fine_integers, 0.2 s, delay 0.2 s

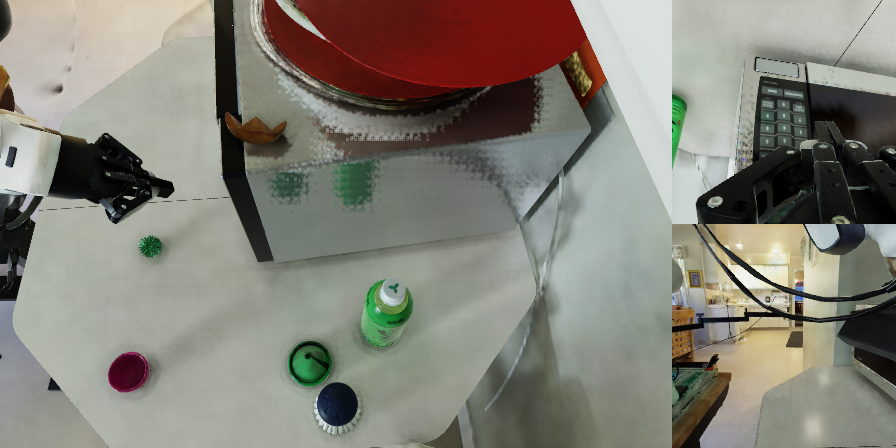R 613 -174 209, 57 23 -79, -35 94 2, 0. Camera 846 -511 743, 1 45 -89, 100 -3 0
61335,-17401,20901,-4336,24527,1774,0

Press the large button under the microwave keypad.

63414,-18690,14502,-4250,23995,1581,12
